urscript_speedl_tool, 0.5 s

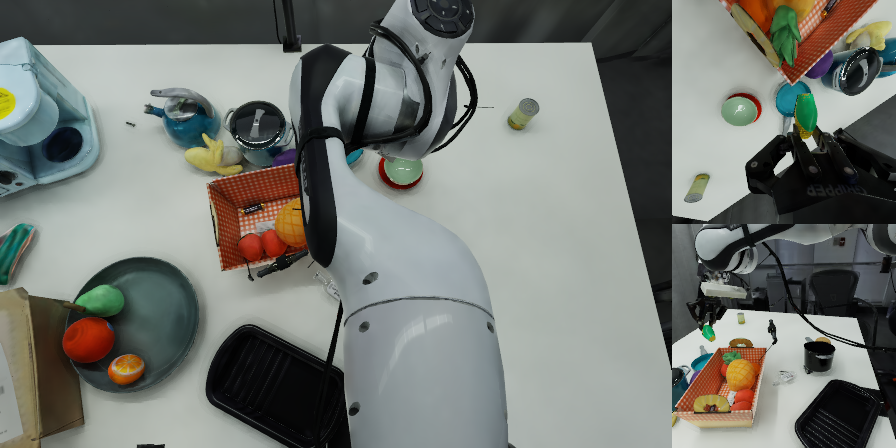R 41 622 407, -19 94 27, -83 -30 46, 29. Camera 782, 0 96 29, 100 0 0

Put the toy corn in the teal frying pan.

speedl(in_tool([0.011, -0.030, 0.108, -0.10, 0.00, 1.14]), a=5)
rq_move(255)
